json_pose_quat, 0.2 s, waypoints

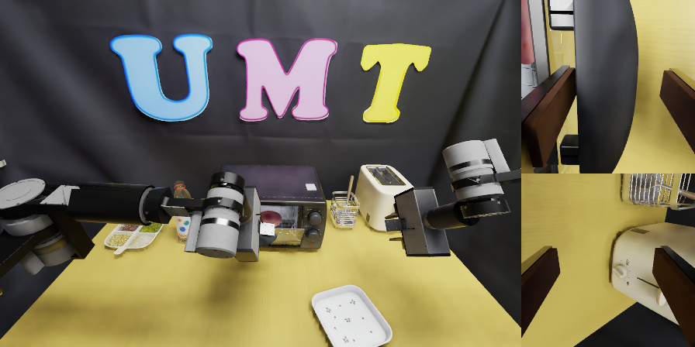R 645 -350 151, 71 -1 -71, 71 3 71, 51. L 613 14 140, 51 -14 -85, -85 4 -52, 44. Base. Camera 122 2 582, 89 0 -45, 0 -100 0
{"right": {"position": [0.645, -0.350, 0.151], "rotation": [0.279, 0.645, 0.662, 0.262], "gripper": 0.051}, "left": {"position": [0.613, 0.014, 0.140], "rotation": [0.146, -0.652, 0.706, -0.232], "gripper": 0.044}, "base": [0.000, 0.000, 0.000]}

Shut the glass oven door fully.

{"right": {"position": [0.672, -0.381, 0.133], "rotation": [0.301, 0.728, 0.531, 0.312], "gripper": 0.042}, "left": {"position": [0.627, 0.014, 0.153], "rotation": [0.102, -0.663, 0.713, -0.204], "gripper": 0.045}, "base": [0.000, 0.000, -0.002]}
